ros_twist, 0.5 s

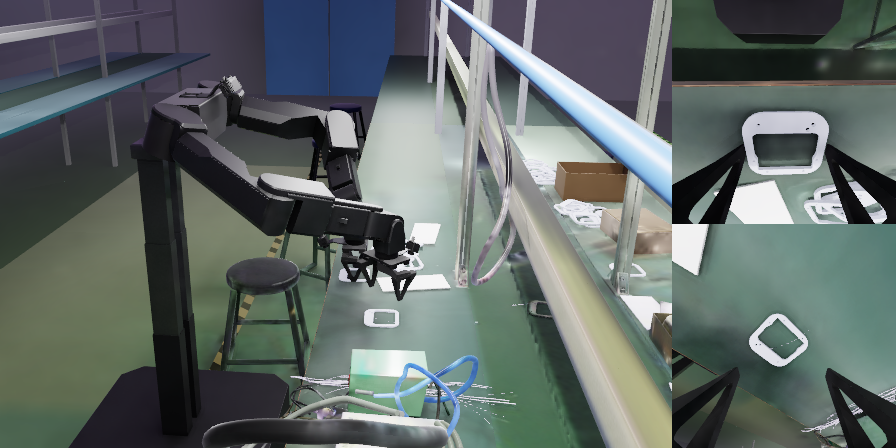R 525 -243 85, 0 0 -100, 71 -70 0, 98. L 430 15 16, 0 2 -100, -1 100 2, 90. Camera 560 -1766 809, -10 93 -34, 99 10 0

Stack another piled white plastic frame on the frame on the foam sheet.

right_twist: {linear: {x: 0.000, y: 0.000, z: 0.000}, angular: {x: 0.00, y: 0.00, z: 0.00}}
right_gripper: {position: 0.100}
left_twist: {linear: {x: 0.005, y: 0.004, z: 0.013}, angular: {x: 0.00, y: -0.02, z: 0.00}}
left_gripper: {position: 0.100}
